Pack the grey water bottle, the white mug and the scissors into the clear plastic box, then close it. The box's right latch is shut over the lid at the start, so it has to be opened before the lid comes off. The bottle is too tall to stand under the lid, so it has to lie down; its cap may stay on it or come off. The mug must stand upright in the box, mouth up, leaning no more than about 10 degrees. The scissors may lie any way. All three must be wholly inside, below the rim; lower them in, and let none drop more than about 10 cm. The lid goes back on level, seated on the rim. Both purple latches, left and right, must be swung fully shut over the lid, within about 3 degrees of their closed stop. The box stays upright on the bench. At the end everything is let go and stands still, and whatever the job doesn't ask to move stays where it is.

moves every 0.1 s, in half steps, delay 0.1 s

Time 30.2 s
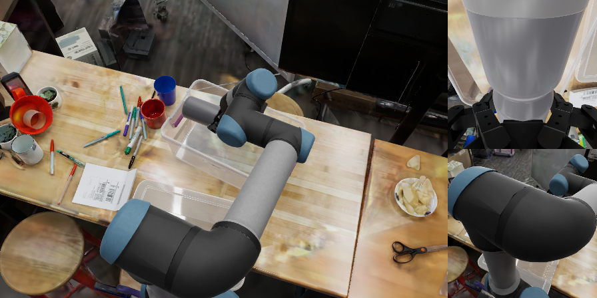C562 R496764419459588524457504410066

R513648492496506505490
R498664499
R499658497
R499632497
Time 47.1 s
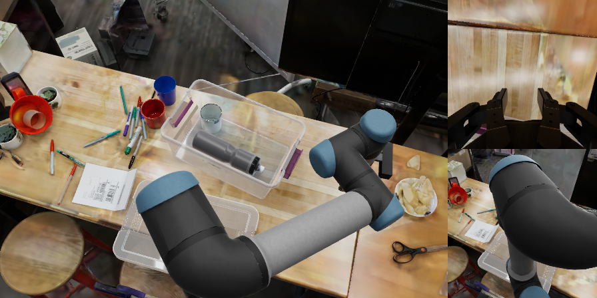C562 R591764364500600500481500402041

R627516414500490500500
R629524416500492500500
R627544420500494500500
R626554426500494500500
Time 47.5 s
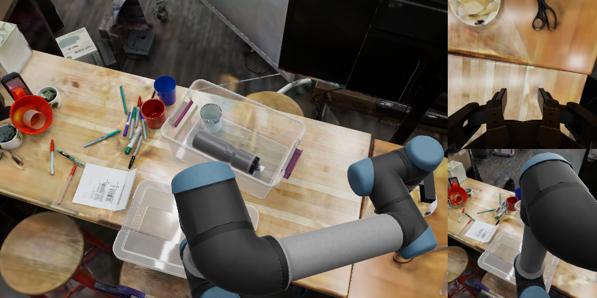C562 R611767351500600500485500401042

R619574432
R615584439
R599586451
R586580460
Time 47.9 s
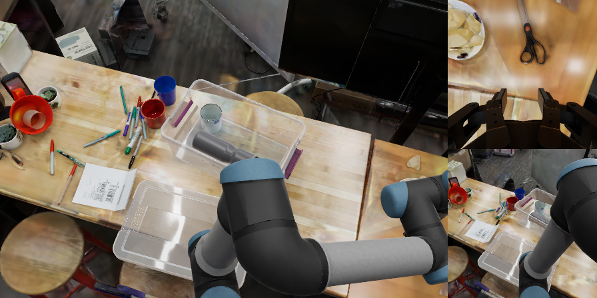C562 R632779339500600500488500401042

R556556474
R539540481
R517518493
R509510497
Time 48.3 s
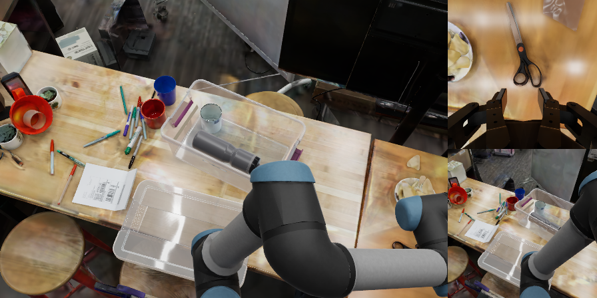C562 R642789334500600500488500401042

R503504499
R503504499
hold
hold
hold
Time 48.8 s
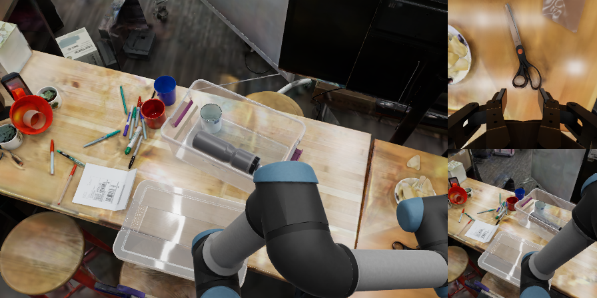C562 R642790334500600500488500401042

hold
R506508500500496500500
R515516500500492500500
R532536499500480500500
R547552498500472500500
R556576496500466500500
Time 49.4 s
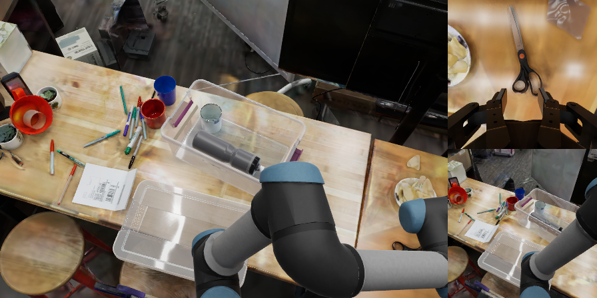C562 R647795334500600500498500400042

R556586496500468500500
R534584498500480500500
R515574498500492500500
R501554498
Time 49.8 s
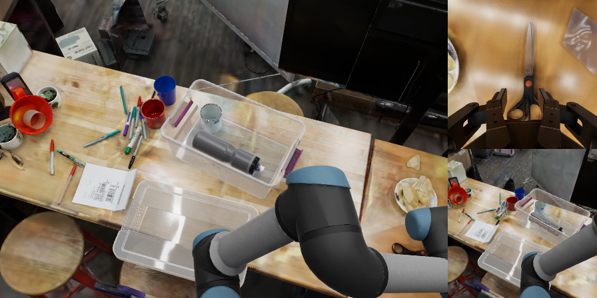C562 R654808333500600500512500401042

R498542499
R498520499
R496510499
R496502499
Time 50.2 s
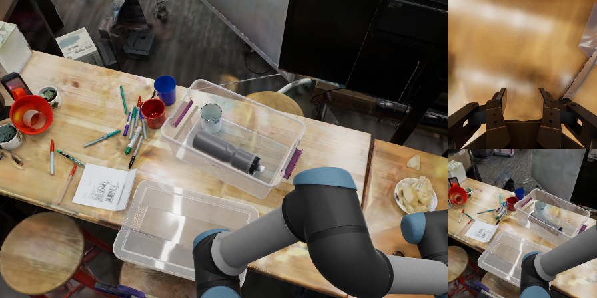C562 R655814333500600500512500401042

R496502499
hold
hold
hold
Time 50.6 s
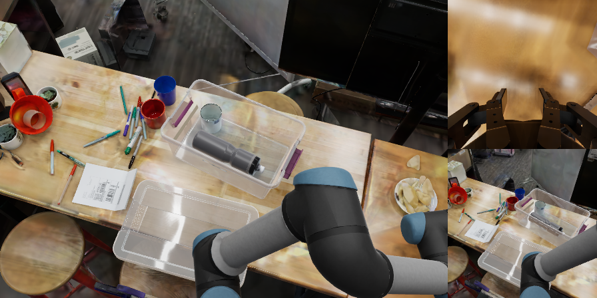C562 R654814333500600500512500401042

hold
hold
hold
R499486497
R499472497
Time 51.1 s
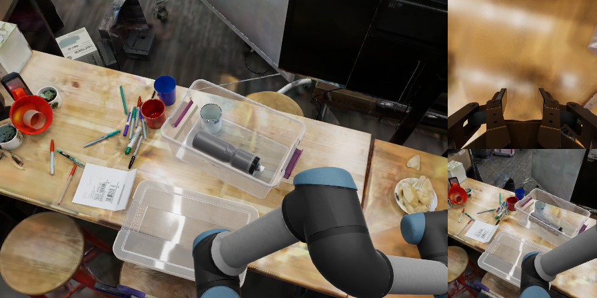C562 R654814333500600500512500401042

R492456479500516500500
R487448460500532500500
R476448428501556498500
R470456413501566498500
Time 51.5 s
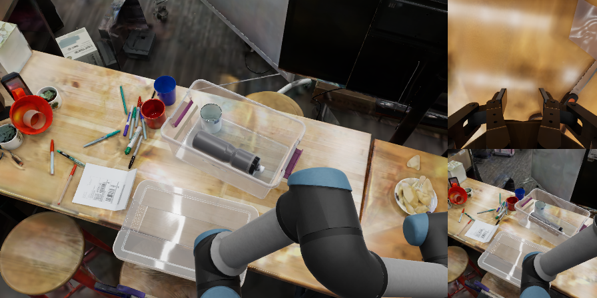C562 R652807327499600500495500400042

R468464408501568498500
R471466418500562500500
R478474443500544500500
R485482462500530500500
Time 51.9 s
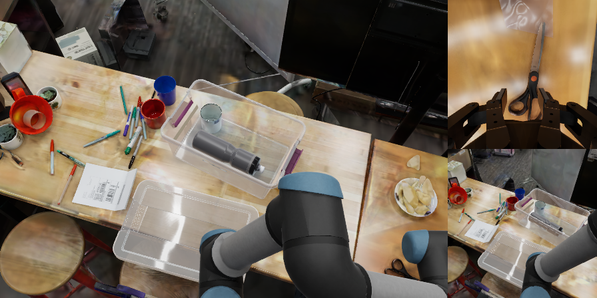C562 R646801312499600500457500410042

R494492486500512500500
R498494493500506500500
hold
hold
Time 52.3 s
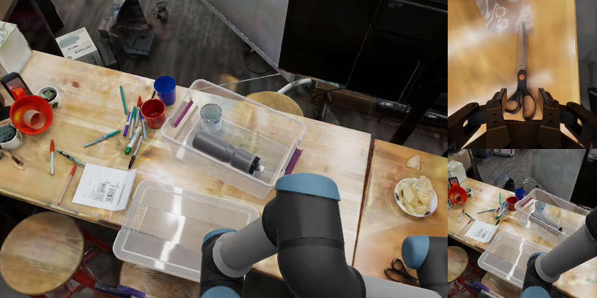C562 R645800310499600500452500412042

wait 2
R502512501501502498500
R502526501501504498500
R501556503
R499574502
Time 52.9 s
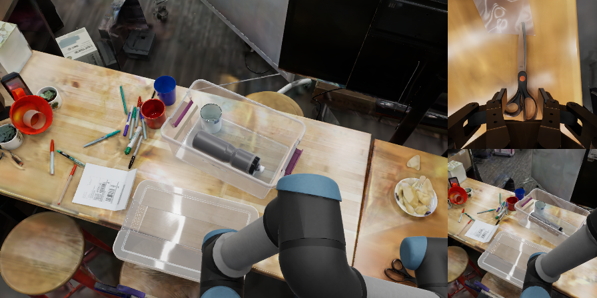C562 R645803310500600500451500413042

R499572502
R497554501
R499528502
R497516501
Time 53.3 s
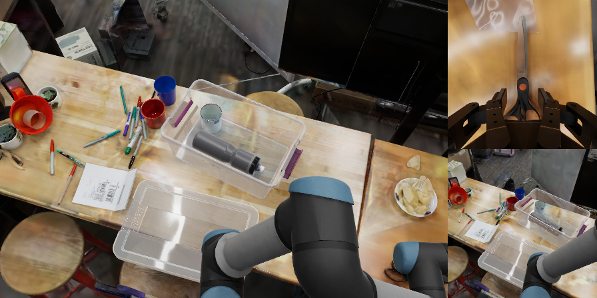C562 R645813310500600500451500413042

R500506500
R499506502
R499504502
R499504502
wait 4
R500508500
R500514500
R500516500499500502492
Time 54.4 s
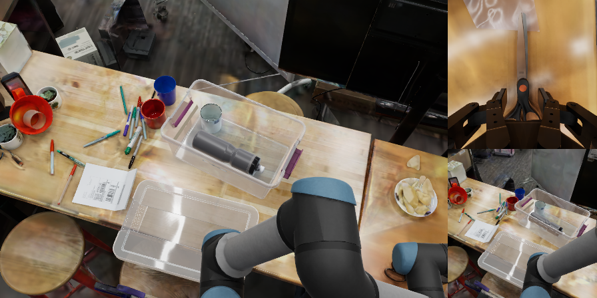C562 R645815310500600500451500413042

R500512500499500502492
R498508499500500500460
R498504499498500499465
R498500499498500499466
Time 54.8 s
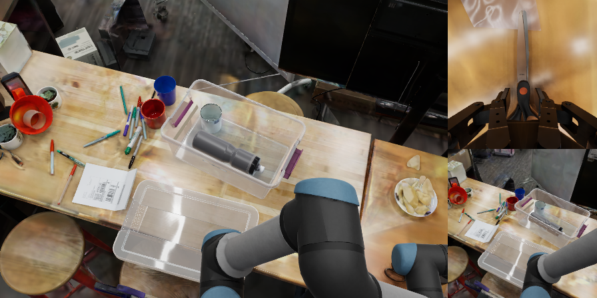C562 R645817310500600500451500413026

R501498498498500499482
R501498498500500500482
R501498498500500500482
hold
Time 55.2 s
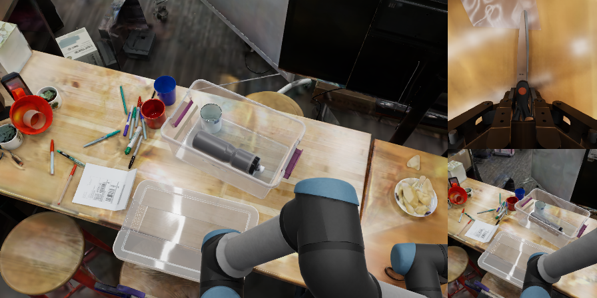C562 R645817310500600500451500413017

hold
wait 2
R497486503
R494474506
R483440514
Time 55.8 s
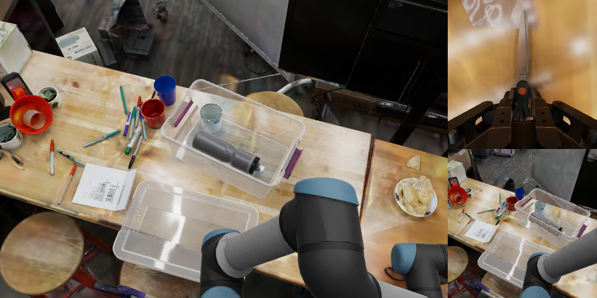C562 R645816310500600500451500413017

R475416519
R464378527
R461364532
R455354538
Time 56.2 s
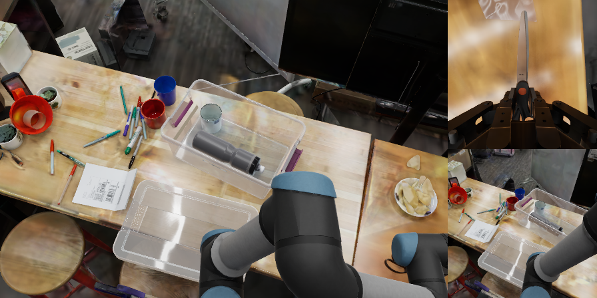C562 R640800314499600500451500413017

R451358543
R437370560
R426384571
R408416589
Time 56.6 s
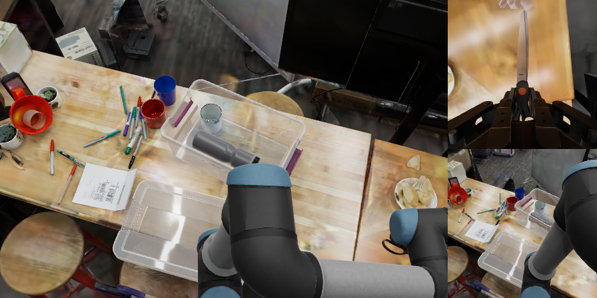C562 R630776322499600500451500413017

R399438596
R391468607
R390482610
R388496612
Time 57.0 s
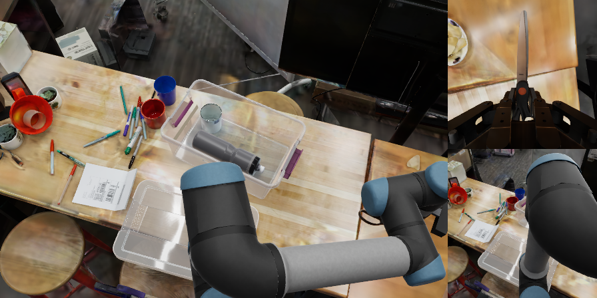C562 R610766342500600500451500413017

R386496609
R386498609
R387498607500498500490
R386498609
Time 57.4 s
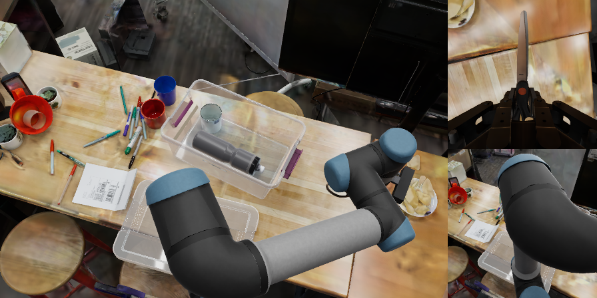C562 R592765359500600500451500413017

R386498609
R386498609
R388498610
R388498610
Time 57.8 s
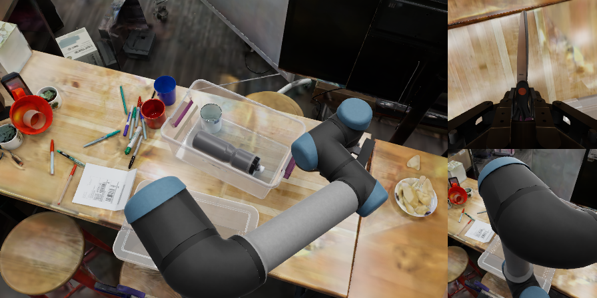C562 R572765379500600500451500413017

R388498610500498500490
R388498610
R388498610
R388498610
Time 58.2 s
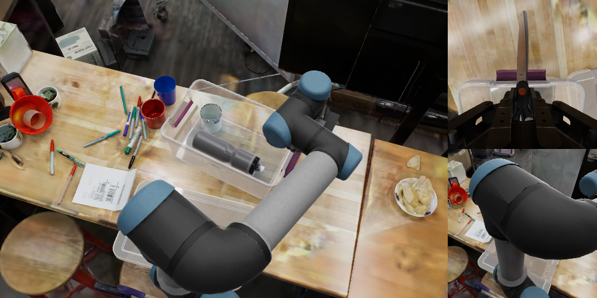C562 R552764399500600500452500412017

R388498610497498501490
R395504603
R403512598
R431544568
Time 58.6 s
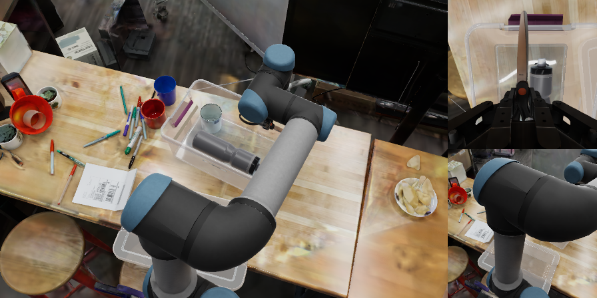C562 R533764418500600500453500412017

R451572550
R479616521
R489640509
R498656499
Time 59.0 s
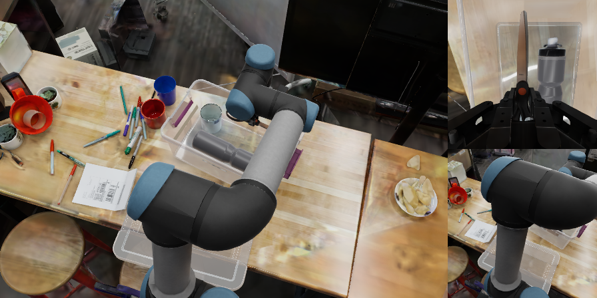C562 R525778426500600500453500412017

R498656499
R498634499
R499614497
R498578499
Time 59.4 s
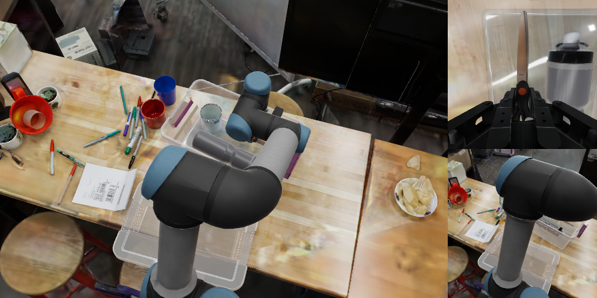C562 R525803426500600500453500412017

R498560499
R498540499
R499534497
R499522497
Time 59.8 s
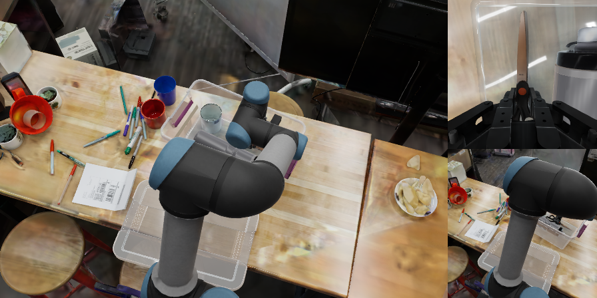C562 R525813426500600500453500412017

R499512497
R499508497500500500515
R499508497500500500515
R499508497500500500515
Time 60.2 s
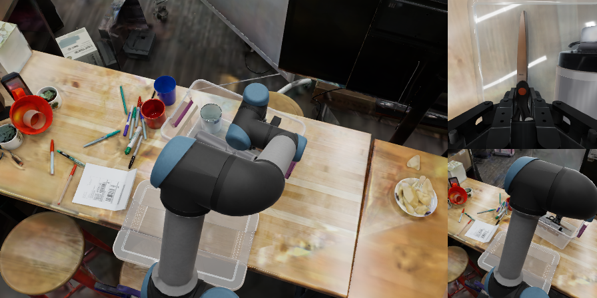C562 R525815426500600500453500412024

R498504499500500500508
hold
hold
hold
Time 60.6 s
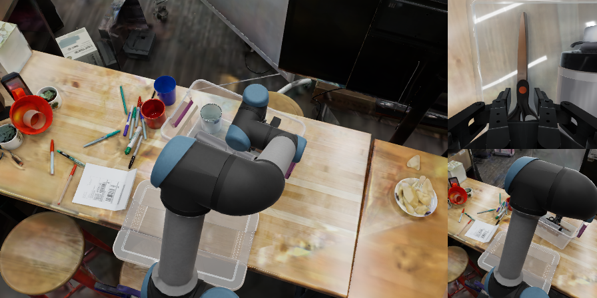C562 R524815426500600500453500412032

hold
R500486500
R500472500
R500432500
R499400502
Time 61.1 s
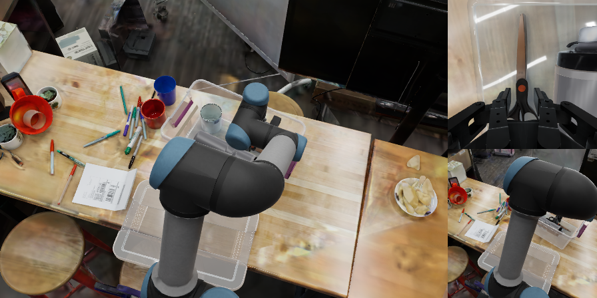C562 R524812425500600500453500412032

R501358503
R501340503
R499330502
R500332500
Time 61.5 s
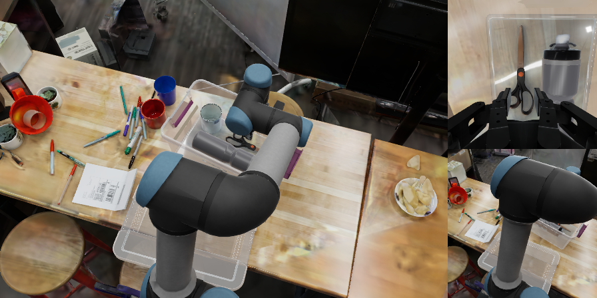C562 R524789425500600499453499412032

R484362478501496498500
R469388457501494498500
R439438418502490501508
R424466395502488501508
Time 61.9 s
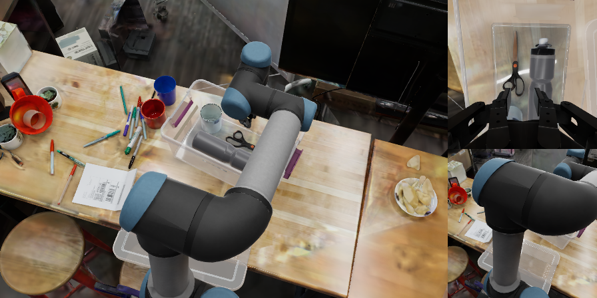C562 R520767420500600499455499411032

R408490371502484501514
R406494370501482498507
R405496368503482499512
R404498370502484501506
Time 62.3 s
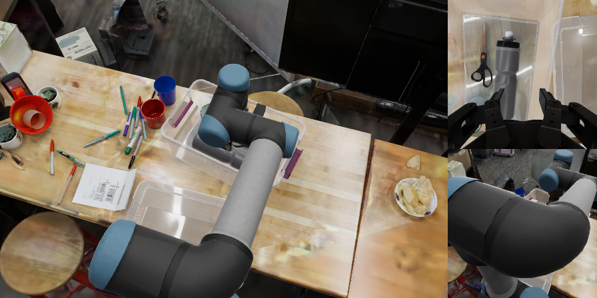C562 R505765398500600499464499407046

R413496381502486501510
R422498394500488500500
R445498426501490498506
R464498449500494500500
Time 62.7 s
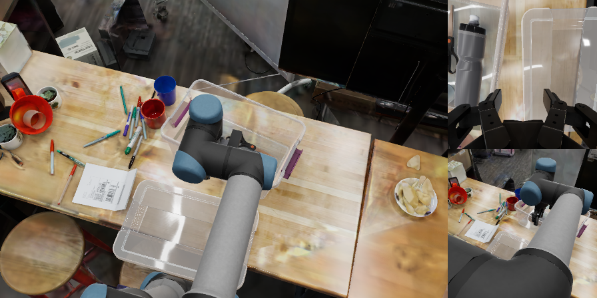C562 R488765376500600499472499404056

R486498479
R493498489
hold
hold
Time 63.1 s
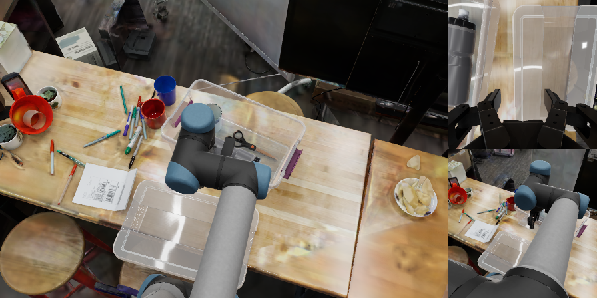C562 R487765373500600499473499404058

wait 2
R496510501
R491520501
R479552506
R470574508
R465610510
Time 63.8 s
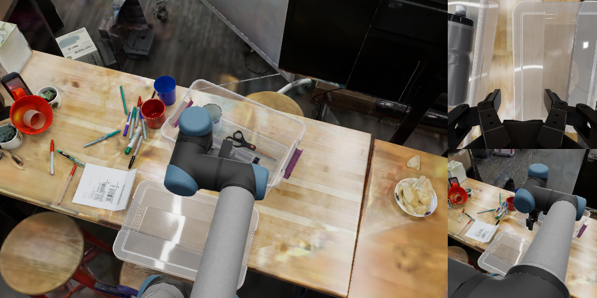C562 R484770373500600500473500404058

R468626509
R479642506
R489642503
R500624508
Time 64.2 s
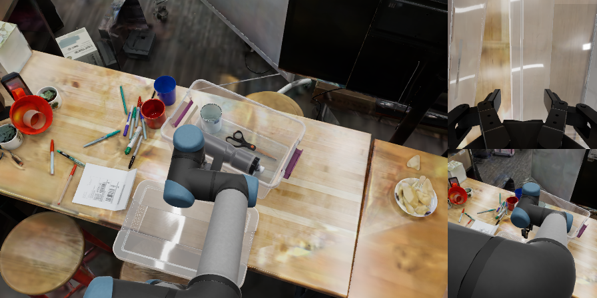C562 R480793375500600500473500404058

R503604518
R505570518
R504550514
R502530507
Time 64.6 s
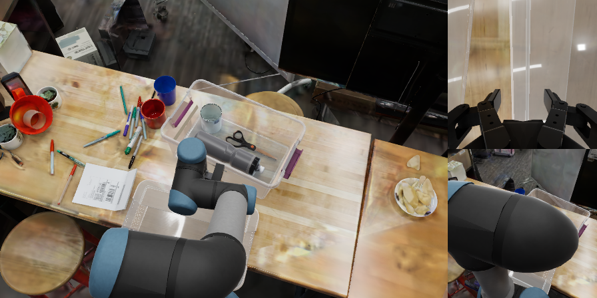C562 R480810377500600500473500404058

R501524504
R499520502
R500518500
R500512500
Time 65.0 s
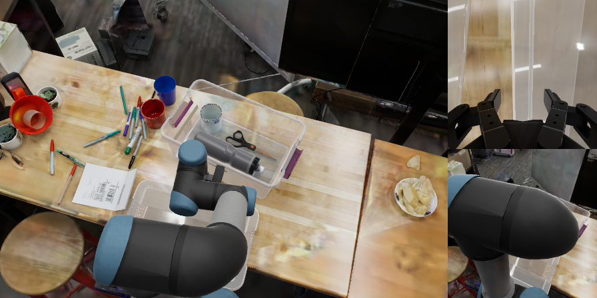C562 R480814378500600500473500404058

R500506500
hold
hold
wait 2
R499500502500500500460
